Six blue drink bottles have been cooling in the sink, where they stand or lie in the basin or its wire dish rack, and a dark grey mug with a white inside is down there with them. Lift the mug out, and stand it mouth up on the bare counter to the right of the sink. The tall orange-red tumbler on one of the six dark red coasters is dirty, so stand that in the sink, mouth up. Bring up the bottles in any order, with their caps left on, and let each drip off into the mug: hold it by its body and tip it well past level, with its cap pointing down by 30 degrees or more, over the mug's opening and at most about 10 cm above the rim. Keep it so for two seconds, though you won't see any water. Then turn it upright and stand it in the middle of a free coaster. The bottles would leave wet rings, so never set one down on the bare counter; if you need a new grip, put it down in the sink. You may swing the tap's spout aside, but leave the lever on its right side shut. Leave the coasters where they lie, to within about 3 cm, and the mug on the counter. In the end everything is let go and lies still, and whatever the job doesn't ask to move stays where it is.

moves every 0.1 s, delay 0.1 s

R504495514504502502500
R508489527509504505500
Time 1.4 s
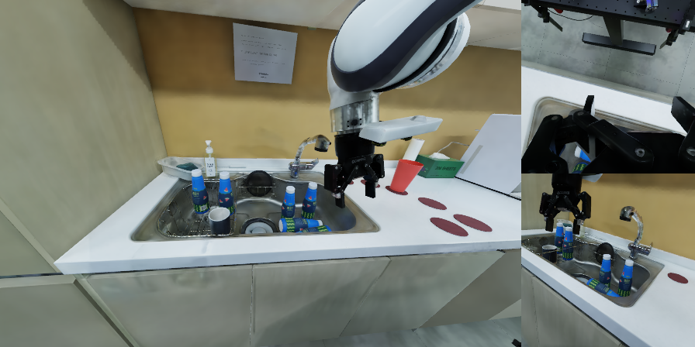C525 R561552321521595477406513468088e594447234

R511486536512506506500
R515481542514507507500
R516478544515507508500
R515478542515507508500
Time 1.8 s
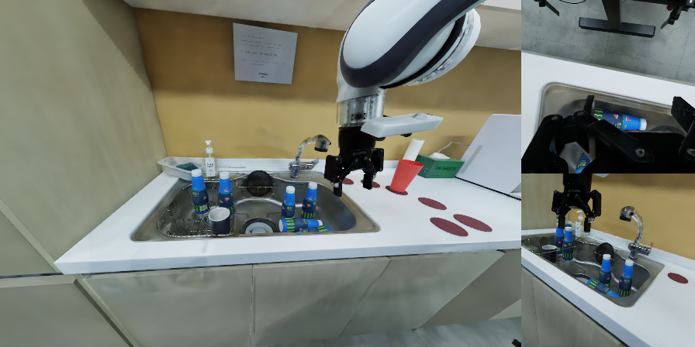C525 R564550331515598486404511474088e595447234

R514478542515506508500
R513479540514506508500
R511480537513505508500
R509484528510504507500
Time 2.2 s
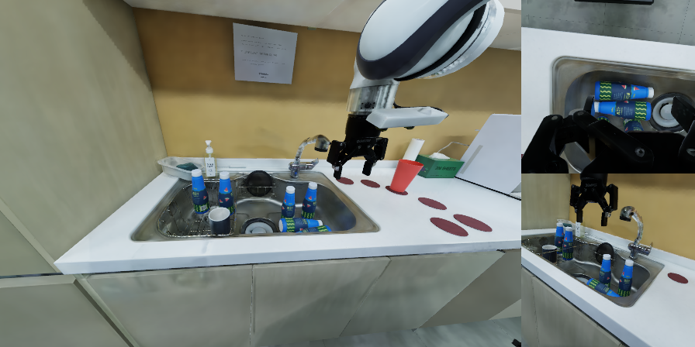C525 R568544344508600499402507482088e596446233

R507486524509503506500
R506487520508502505500
R505488518507502504500
R505489516506501504500
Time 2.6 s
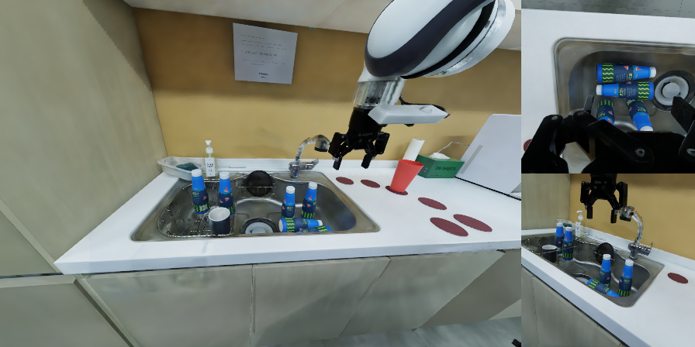C525 R570542351503600507401504487088e597446233

R505490514505501504500
R505491513505501504500
R505491512505501503500
R505491511504501503500
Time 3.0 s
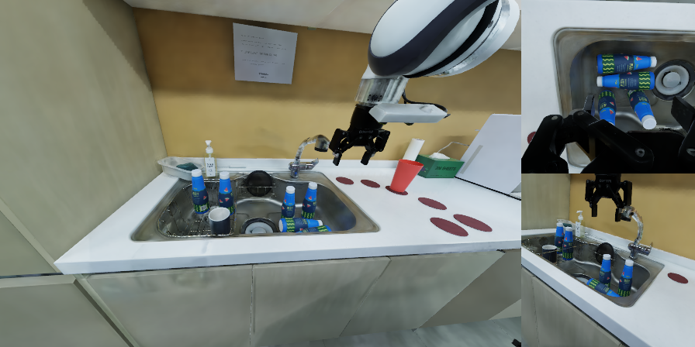C525 R571540355501599512401502490088e597446233

R504492511504500503500
R503493508503500503500
R503494506502500502500
R502495504
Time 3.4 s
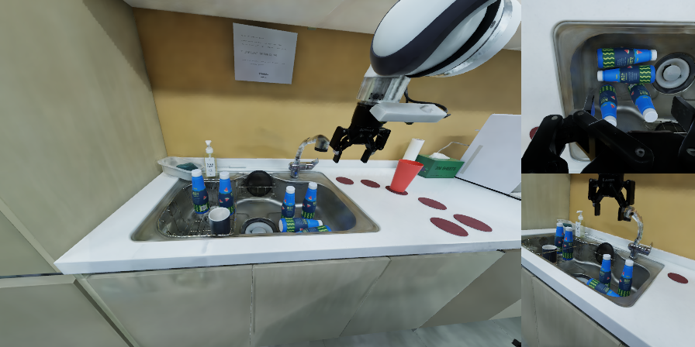C525 R571539357500599514400501491088e597446233

R502495504
R501495504
R502495503
R501496503
R501497502
hold
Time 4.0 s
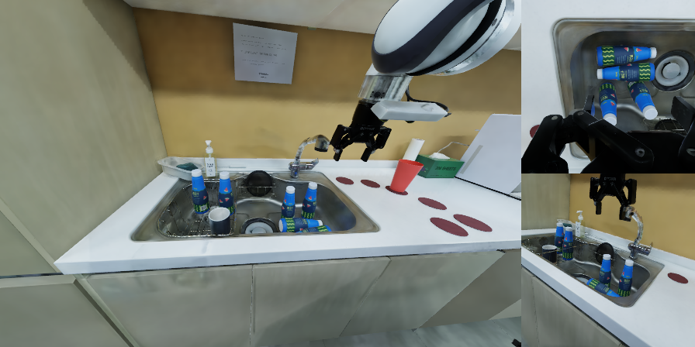C525 R572538358499599515400500491088e597446233

hold
hold
hold
R507500511499492500460
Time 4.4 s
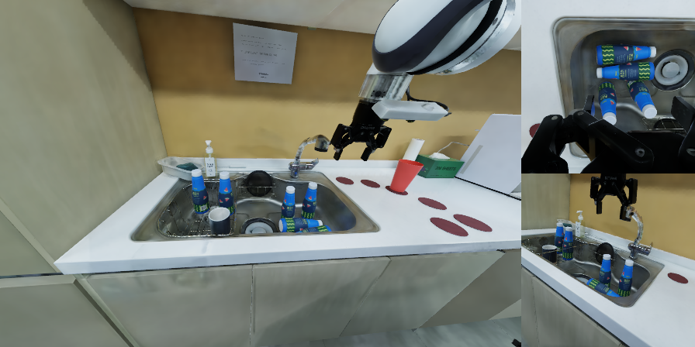C525 R572538358498599515400500490088e597446234

R513499523497484500460
R520499534495478501461
R523501541492476501472
R524503545491474502481
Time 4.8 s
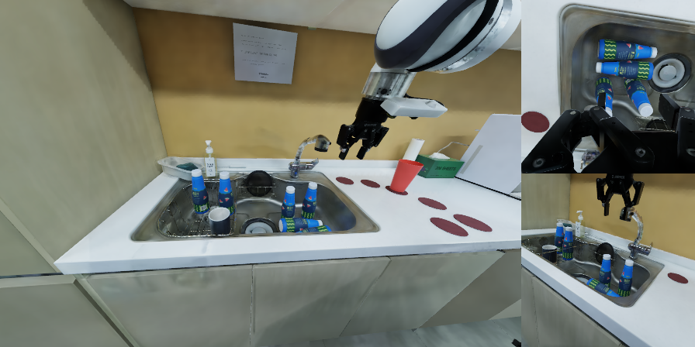C525 R576536363496599514403499475059e598447237

R523504547491473502491
R521504547492473503500
R521503547493472503500
R519503546495472504500
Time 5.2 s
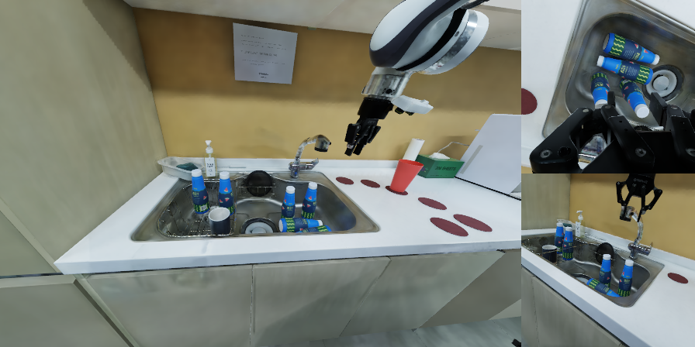C525 R584535376490599506415495448045e598449253

R518503546496472505500
R515504547497472506500
R512505548498472506500
R507506549500472507500
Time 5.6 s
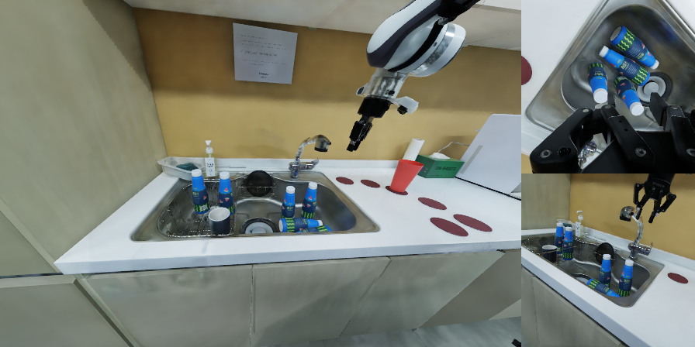C525 R589535386484599502431490428045e599454265

R502507550501473507500
R496508549502473508500
R492508549503474509500
R489508547504474510500
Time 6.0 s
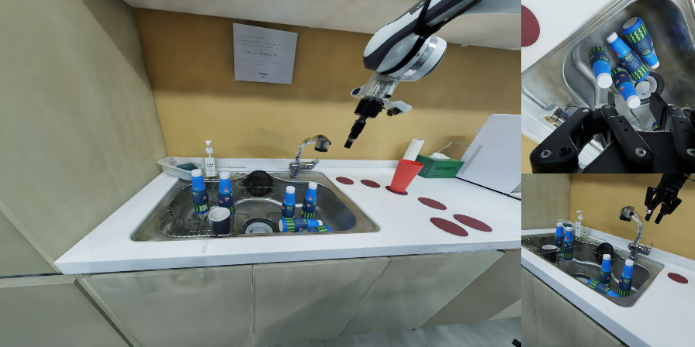C525 R590535400475597501457489410045e602462280

R487509546505475511500
R486509545507475512500
R485510544508475512500
R474510535508482511500
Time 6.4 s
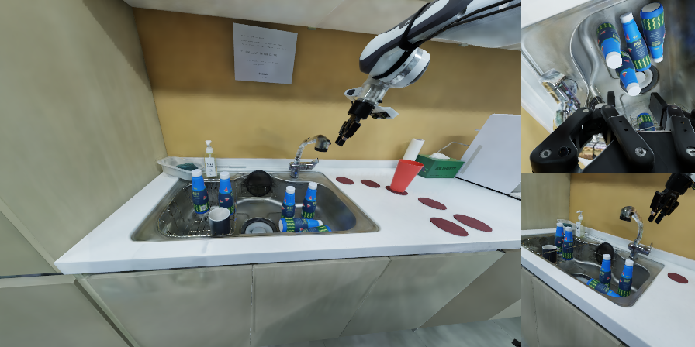C525 R587536411465594501479493403045e604471290

R464510526509489511500
R456509509506501508500
R454506495503511504500
R453506483500518501500
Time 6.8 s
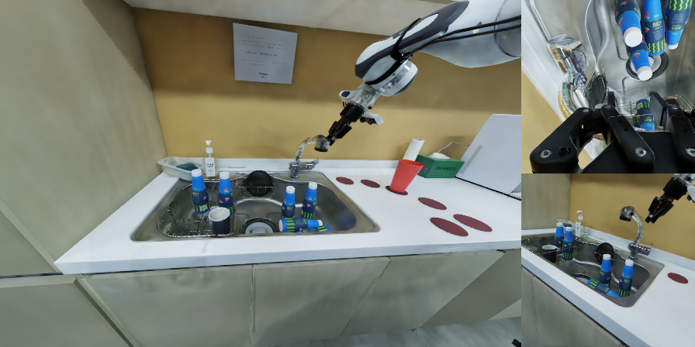C525 R576538420454588507488502401045e604475294

R453505474498522500500
R452504472497525499500
R453505472496526499500
R449505477496526500500
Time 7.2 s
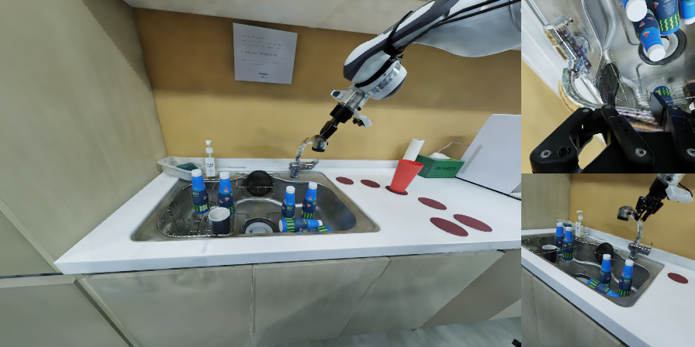C525 R565538418456588518468503405045e600468287

R443504481496526501500
R440503487497526501500
R440503492497526500500
R442502499498526500500
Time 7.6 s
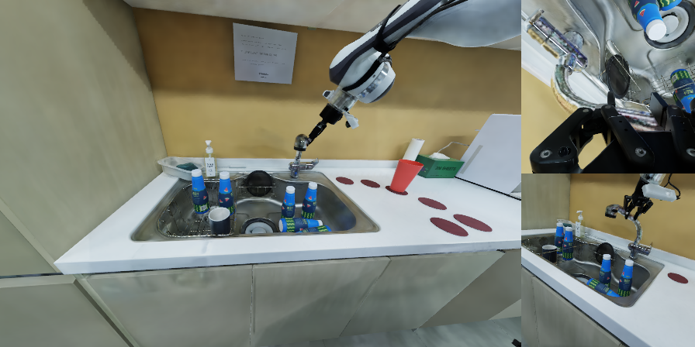C525 R554538416459588525449501414045e595464282

R444500506498526500500
R446499513499526500500
R448499520500526501500
R459499520501519501500
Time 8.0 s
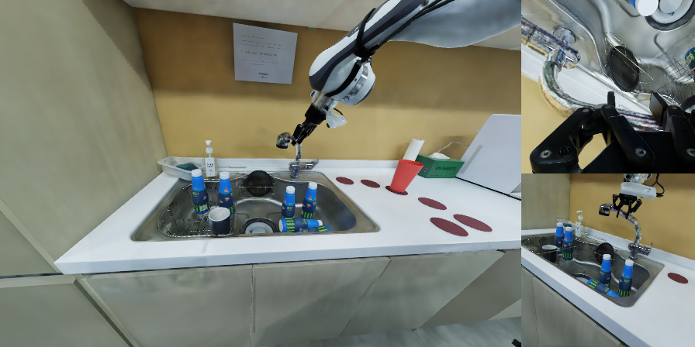C525 R540539417468589533428500431045e589464281

R461499526501518501500
R464498530502517501500
R464497533503516501500
R470497530504512500500
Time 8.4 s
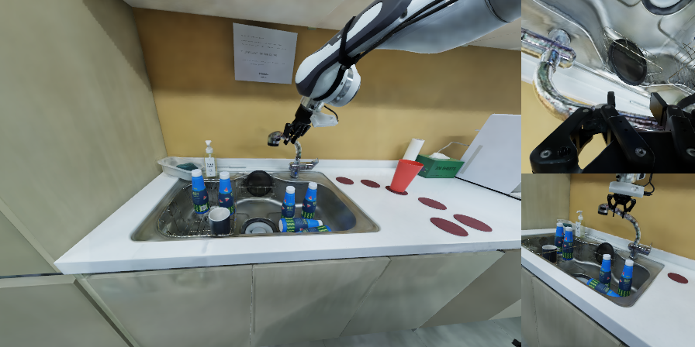C525 R534539420472589536419498441045e585466283

R473497530504511500500
R476497529504510500500
R478497529504510499500
R480497528504509499500
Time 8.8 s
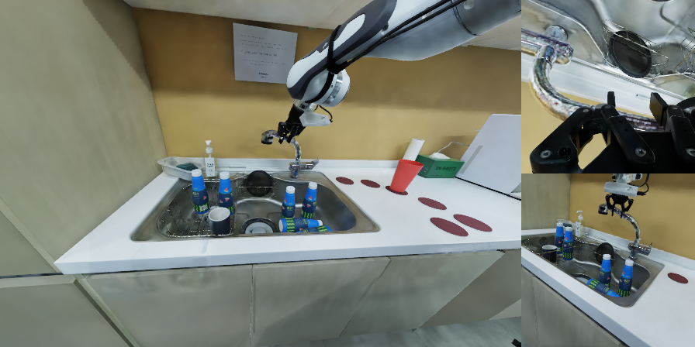C525 R529539424475589539413497451045e581470286

R481498527504508499500
R483497526504507499500
R484498525504507498500
R485498524504507498500
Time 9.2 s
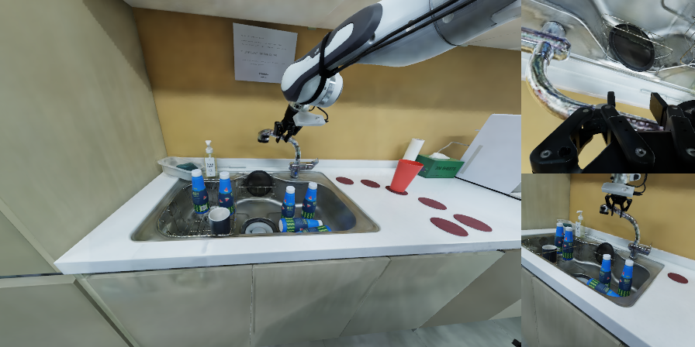C525 R527539427477589540411497455045e579472287

R487498521504506498500
R489498519504504498500
R491498516504503498500
R492498515503502498500
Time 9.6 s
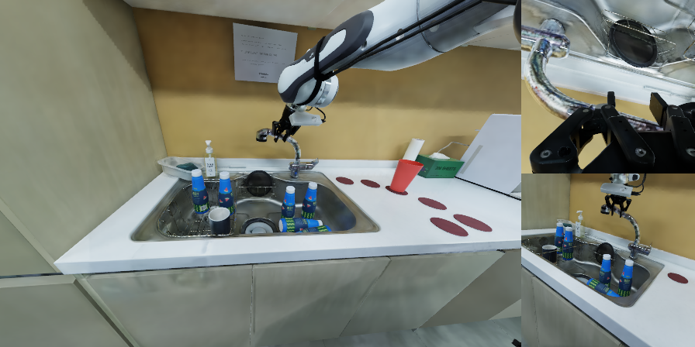C525 R525539429478589541409497458045e577474289

R492498514503502498500
R492498514503502498500
R492498514504502498500
R493498514504502498500
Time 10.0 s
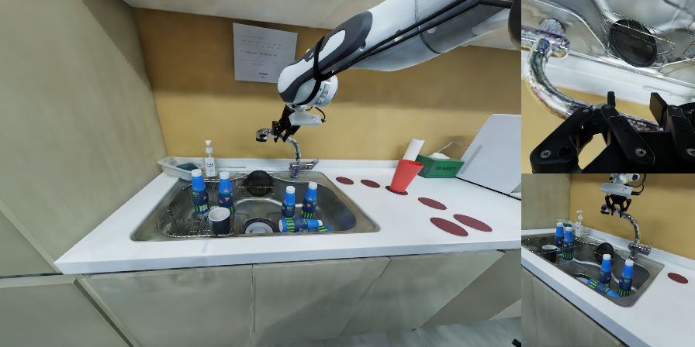C525 R525539429479589541409497458045e577474289

R493498513504502498500
R494499499503501498500
R496501484502500497500
R497503473502500497500
R490509461499497495500
R485516451496494494500
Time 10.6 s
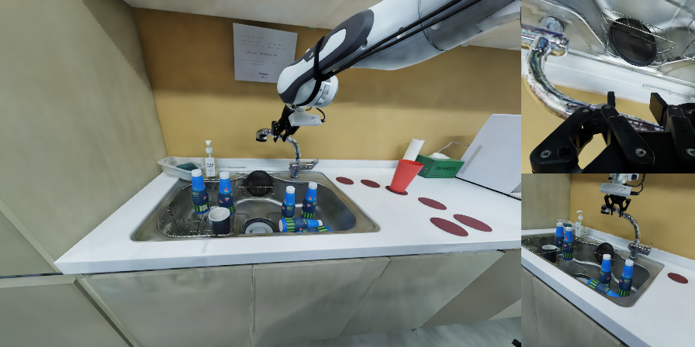C525 R524539428478588542409498458045e577473288

R482519449494492493500
R477523451493490493500
R475526453493489492500
R475526456493488492500
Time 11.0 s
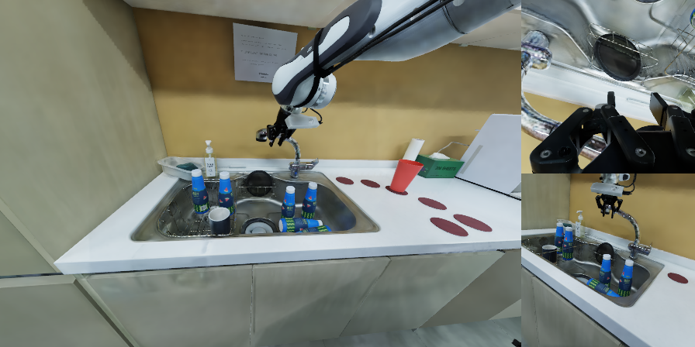C525 R517544415479591536413499450045e576469283

R474527457493488491500
R473527458492487491500
R475525461493488491500
R474525462493488491500
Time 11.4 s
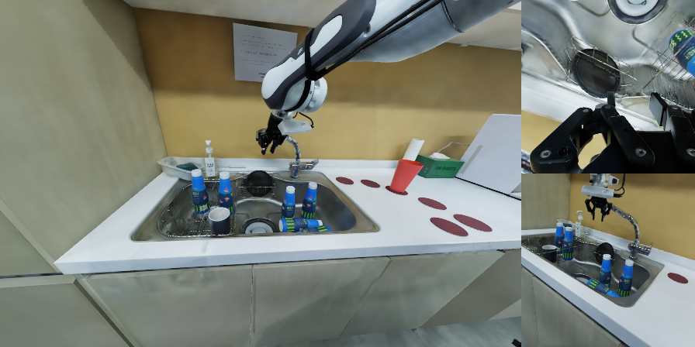C525 R509549406479594529419500441045e574469281

R473527464494487491500
R474528466494488491500
R472531467494487491500
R471532468494487491500
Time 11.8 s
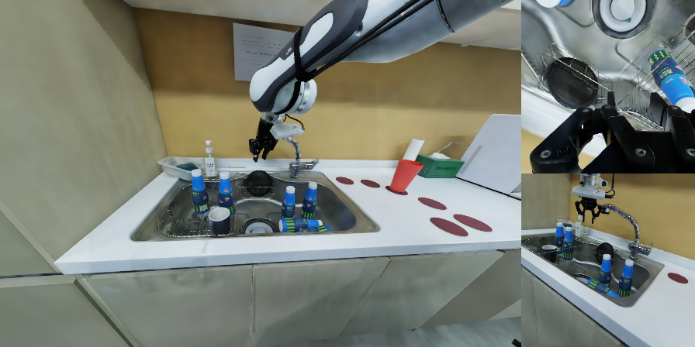C525 R501554397481596521427501432045e572469281

R472531471495487491500
R470530472495487491500
R469530473495487492500
R470529475496488492500
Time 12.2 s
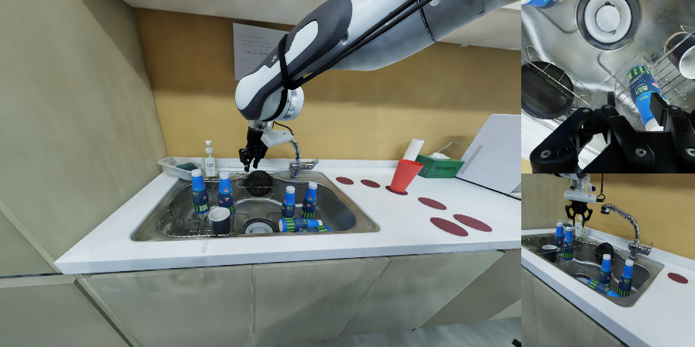C525 R491562386485598513437501422045e568472281

R470529475496487492500
R469530475496487492500
R470528476496487492500
R472527478496488492500
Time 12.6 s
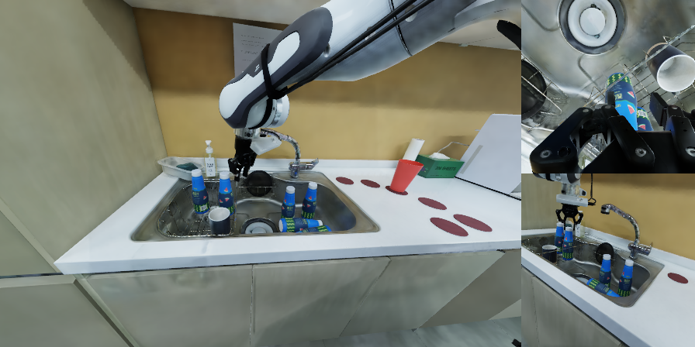C525 R483568379487599508446500416045e564475282

R476524481497490493500
R480522485498491493500
R484519488498493494500
R487516490499494494500
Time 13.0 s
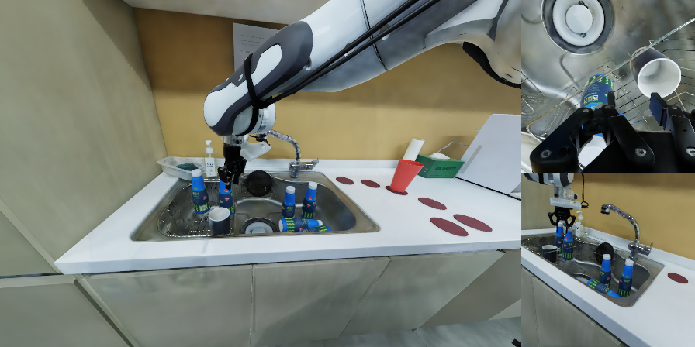C525 R476574373490599504454499411045e560478283

R490514492499495495500
R493512494499496495500
R494512494499496495500
R494512495500496495500
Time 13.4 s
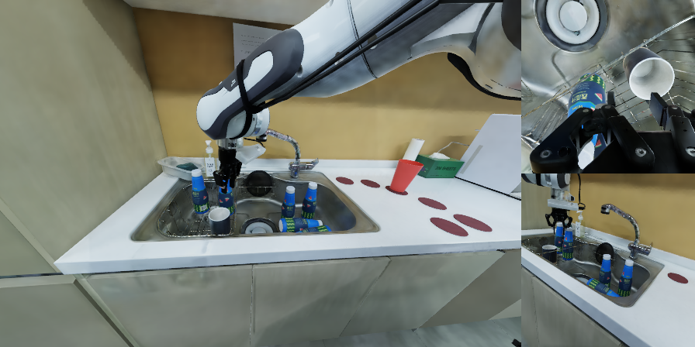C525 R473576370491600502458498409045e558481283

R493512494500496495500
R493512493500497495500
R494511494500497495500
R497509496500498495500
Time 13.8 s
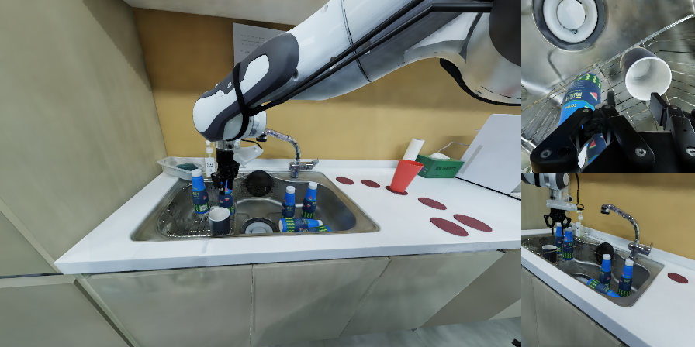C525 R471577369492600502461498408045e557482284

R499508497500499496500
R500508498500499496500
R500508498500499496500
R500508498500499496500
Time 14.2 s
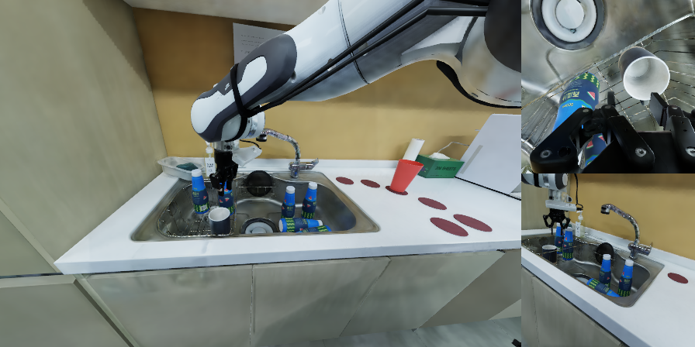C525 R470578368493600501462498408045e557483284

R499507499500499497500
R499505499
R499502500
hold
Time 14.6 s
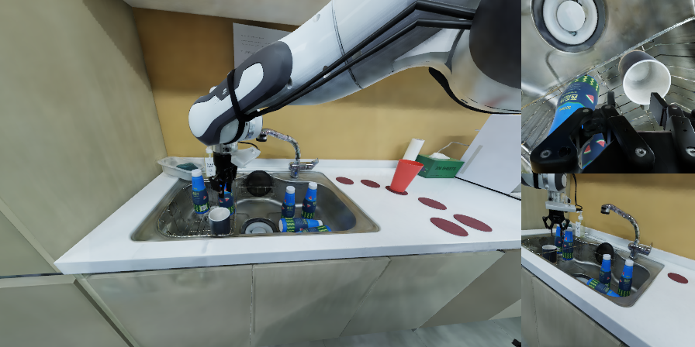C525 R470580368495600501463499407045e556484284

hold
hold
hold
hold
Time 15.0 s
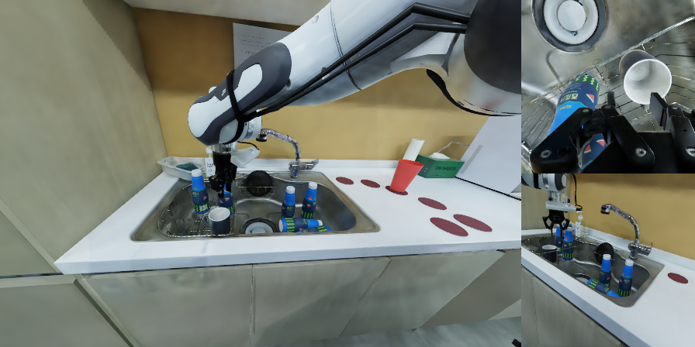C525 R470579368495600501463499407045e555484284

hold
R500515500500502500500
R500530501
R499540502500503501500
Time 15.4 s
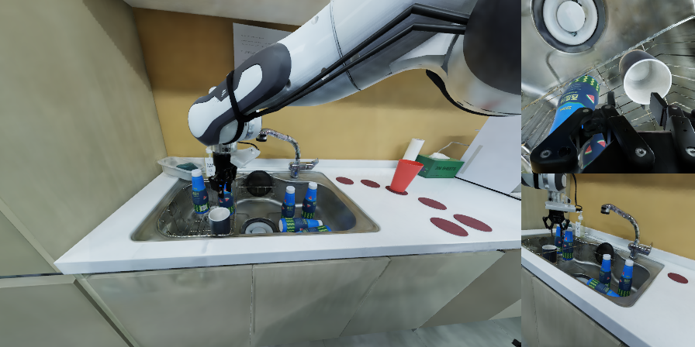C525 R470580368496600501462499408045e555485285

R498546503
R498543503
R499537503
R499529503
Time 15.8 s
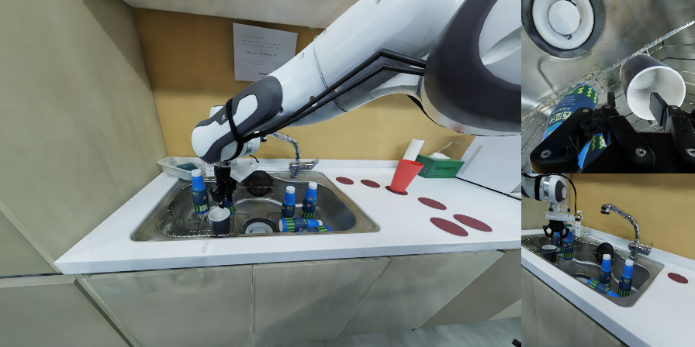C525 R470593368496600500460498408045e554490287

R499522503
R499515503
R500512503
R500511503
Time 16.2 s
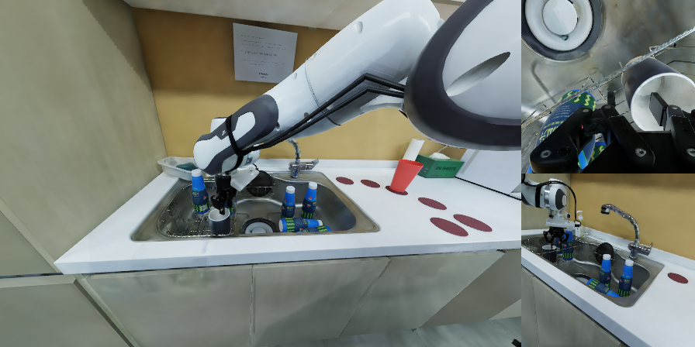C525 R470600368496600500460498408045e553493288

R500511503
R500512503
R500512503
R500512503
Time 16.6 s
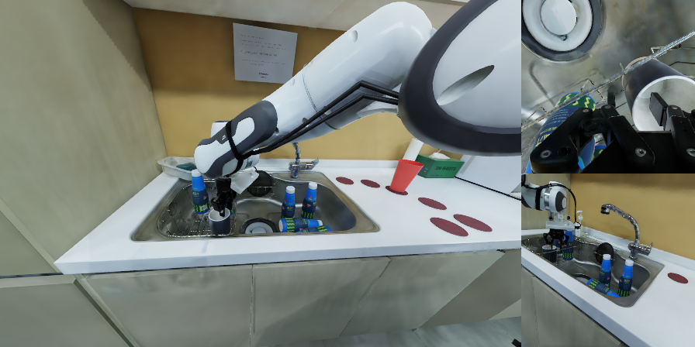C525 R470602368496600500460498408045e552494289

R500509503
R499506503
R499503503
R499502503
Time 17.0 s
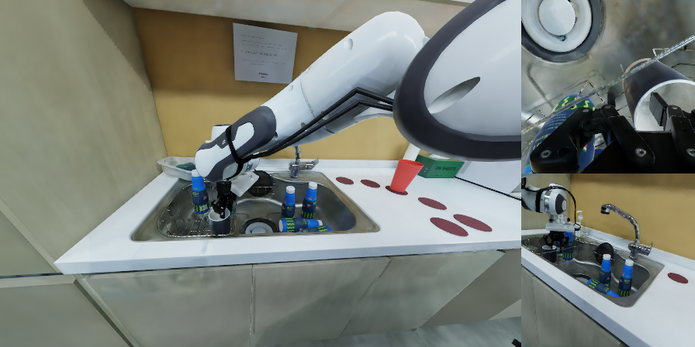C525 R470604368496600499460498408045e552495289

R499501503
R499501503
R500502502
R501502501
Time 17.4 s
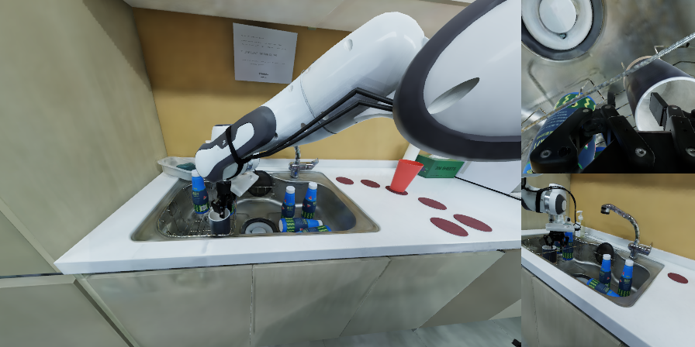C525 R469604368495600500460498408045e552495289

R502502500
R502501500
R502500500
hold
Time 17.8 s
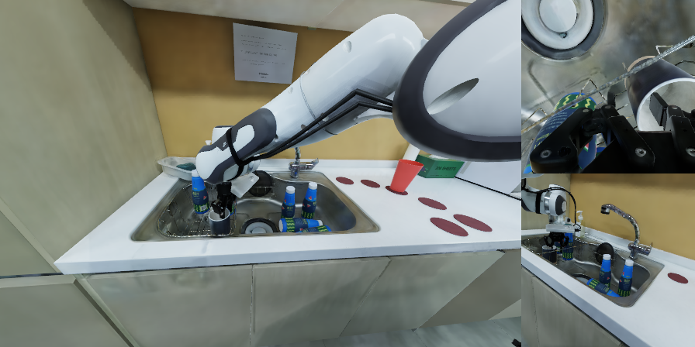C525 R469605369494600501460499408045e552495289

R501498500
R501498499
R500498499
R500498499
R500498499
R501498499
R501498499
R501498500
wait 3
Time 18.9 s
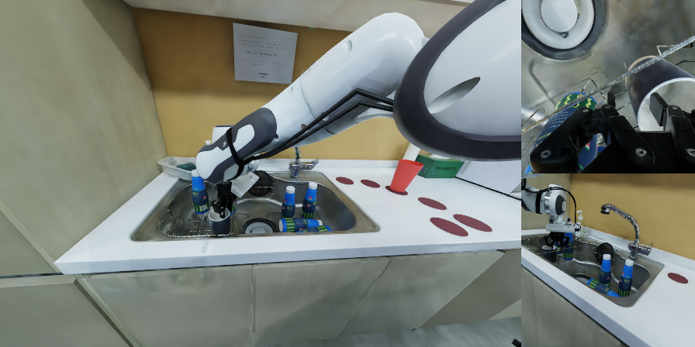C525 R469605369494600501460499408045e552495289

hold
hold
R500500499500500499460
R500500499500500500460
R500500499500500500460
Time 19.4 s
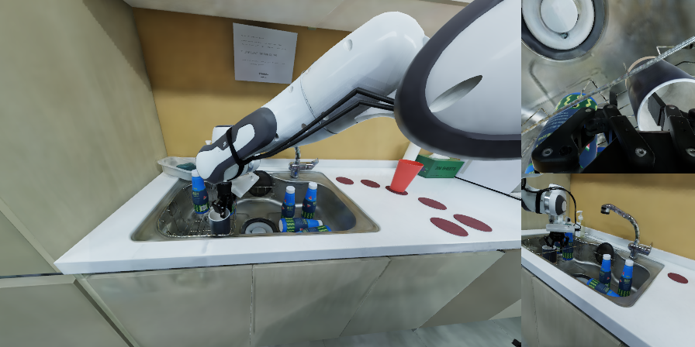C525 R470605369495600501460499408031e552495289

R500500500500500500469
R500500500500500500479
R500500500500500500489
R500500500500500500494
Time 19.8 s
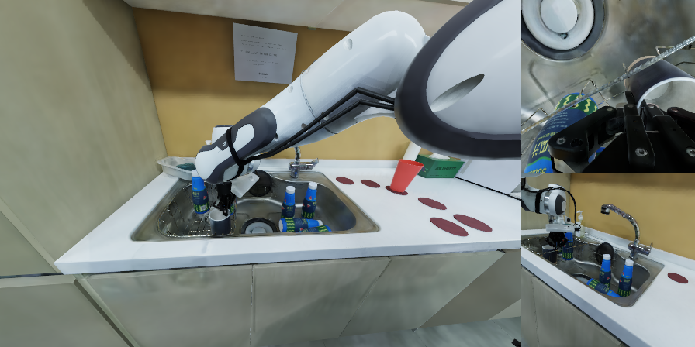C525 R470605369495600501460499408006e552494289

R500500500500500500494
R500480499499500501494
R500460497498500503494
R502441494497500506494
R505428490494500509494
